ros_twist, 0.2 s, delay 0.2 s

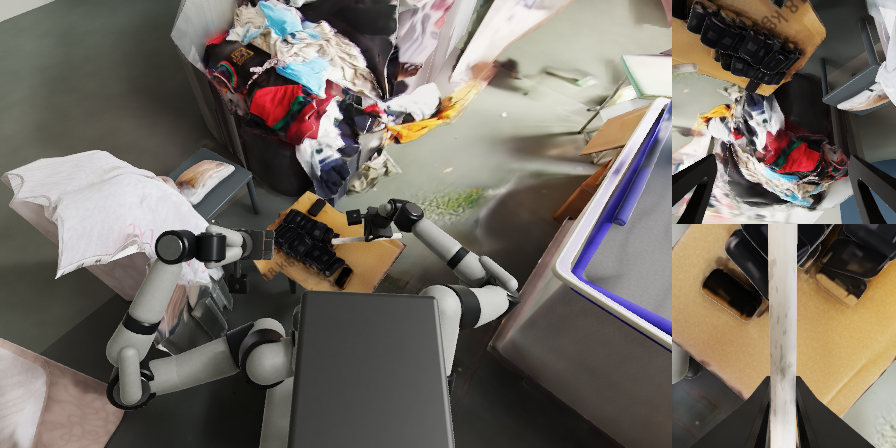R 445 -55 149, -8 34 -94, 98 18 -2, 16. L 272 246 371, 56 -2 -83, 0 100 -3, 90. Camera -198 22 1186, 55 2 -83, 6 -100 2

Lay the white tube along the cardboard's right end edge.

right_twist: {linear: {x: -0.055, y: -0.028, z: -0.010}, angular: {x: 0.02, y: 0.01, z: 0.39}}
right_gripper: {position: 0.000}
left_twist: {linear: {x: 0.000, y: 0.000, z: 0.000}, angular: {x: 0.00, y: 0.00, z: 0.00}}
left_gripper: {position: 0.089}
